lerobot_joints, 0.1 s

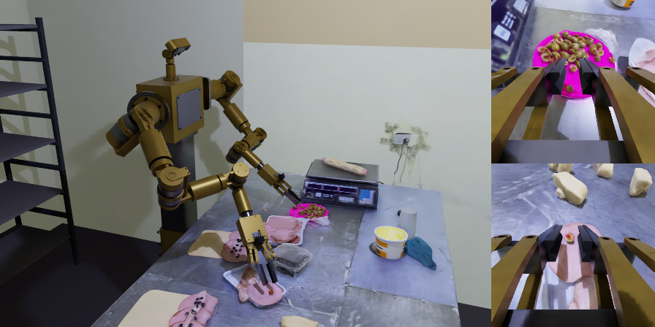R joints -49 44 43 -96 7 99 89, 596 -580 65, 53 -55 -64, -72 -70 1, 23. L joints 44 88 2 -82 7 88 -104, 531 82 52, 80 -10 -59, -4 -99 11, 18. Camera 932 -1743 914, -32 88 -34, 94 34 0
{"right_j1.pos": -49.5, "right_j2.pos": 44.1, "right_j3.pos": 42.9, "right_j4.pos": -95.6, "right_j5.pos": 7.1, "right_j6.pos": 99.2, "right_j7.pos": 88.5, "right_grip.pos": 25, "left_j1.pos": 43.7, "left_j2.pos": 88.4, "left_j3.pos": 1.6, "left_j4.pos": -82.0, "left_j5.pos": 6.7, "left_j6.pos": 88.3, "left_j7.pos": -104.4, "left_grip.pos": 20}

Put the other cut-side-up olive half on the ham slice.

{"right_j1.pos": -49.2, "right_j2.pos": 44.1, "right_j3.pos": 42.8, "right_j4.pos": -95.9, "right_j5.pos": 7.1, "right_j6.pos": 99.4, "right_j7.pos": 88.3, "right_grip.pos": 25, "left_j1.pos": 43.7, "left_j2.pos": 88.4, "left_j3.pos": 1.6, "left_j4.pos": -82.0, "left_j5.pos": 6.7, "left_j6.pos": 88.3, "left_j7.pos": -104.4, "left_grip.pos": 21}
